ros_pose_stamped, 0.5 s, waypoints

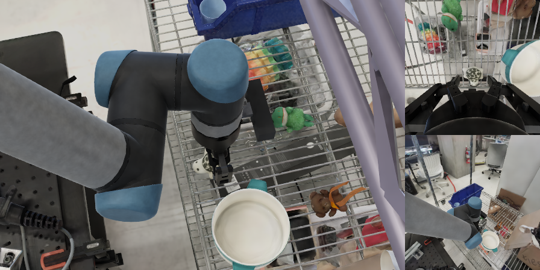R 564 3 42, 0 0 -100, 4 -100 0, 71. Camera 483 -336 912, 7 40 -91, 98 -18 0
pose: {position: {x: 0.5640, y: 0.0030, z: 0.0418}, orientation: {x: -1.000, y: -0.018, z: 0.002, w: 0.000}}
gripper: {position: 0.0710}

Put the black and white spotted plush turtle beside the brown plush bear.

pose: {position: {x: 0.5690, y: 0.0036, z: 0.0151}, orientation: {x: -1.000, y: -0.013, z: 0.002, w: 0.000}}
gripper: {position: 0.0661}
